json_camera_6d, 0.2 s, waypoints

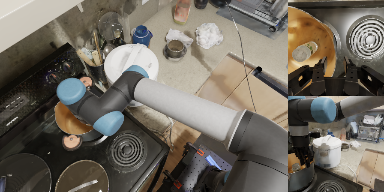R -202 117 748, 0 46 89, 74 59 -31, 35. Camera 874, 0 -47 -88
{"arm": {"position": [-0.202, 0.117, 0.748], "rotation": [0.667, -0.659, 0.347, 0.745, 0.594, -0.305], "gripper": 0.035}}

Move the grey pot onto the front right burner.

{"arm": {"position": [-0.202, 0.134, 0.783], "rotation": [0.669, -0.658, 0.346, 0.743, 0.594, -0.308], "gripper": 0.035}}
